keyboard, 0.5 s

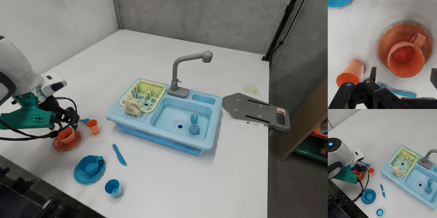R -363 479 389, 2 99 12, -100 2 -2, 81. Camera 545, 0 70 71, 100 0 0

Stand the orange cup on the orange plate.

> r67 w1 x1
